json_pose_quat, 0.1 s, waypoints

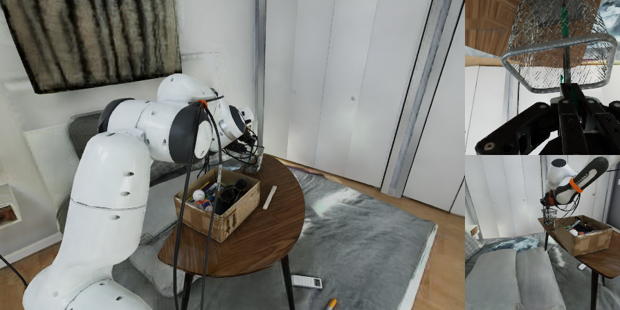R 804 179 132, 66 -6 -75, 10 100 0, 8. Camera -52 -343 590, 72 53 -45, 57 -82 -5
{"arm": {"position": [0.804, 0.179, 0.132], "rotation": [0.354, 0.046, 0.934, -0.016], "gripper": 0.008}}

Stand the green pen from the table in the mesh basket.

{"arm": {"position": [0.807, 0.184, 0.125], "rotation": [0.360, 0.042, 0.932, -0.005], "gripper": 0.030}}
